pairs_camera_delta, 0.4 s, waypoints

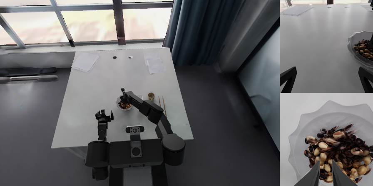R -150 88 1445, -30 44 84, 87 -24 44, 20. L -301 165 1323, -6 -59 80, 100 -3 6, 99. Camera 1321, 0 -55 -83

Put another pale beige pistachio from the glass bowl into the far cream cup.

R: position x=-12 y=+16 z=+20 rotation rx=-0.7 ry=+0.0 rz=+0.1 grip=-1 | L: position x=+0 y=+0 z=+0 rotation rx=-0.1 ry=-0.1 rz=+0.0 grip=-1
